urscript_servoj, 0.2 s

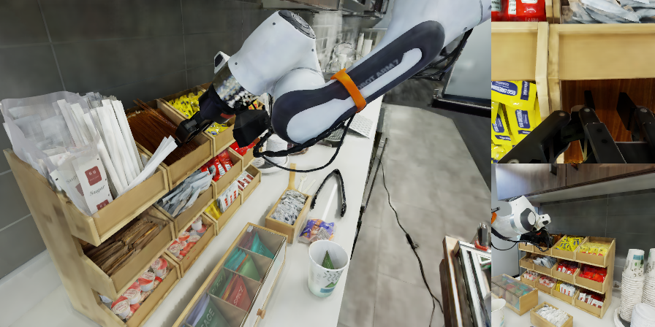R joints 12 17 0 -109 -22 171 27, 761 178 316, 69 9 -72, -9 100 5, 30. Camera 362 608 571, 42 -77 -48, -87 -49 3
servoj([0.2064, 0.3051, 0.0035, -1.8983, -0.3829, 2.9768, 0.4768])
rq_move(169)

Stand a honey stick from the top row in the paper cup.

servoj([0.2147, 0.3140, -0.0018, -1.8870, -0.3846, 2.9731, 0.4823])
rq_move(170)
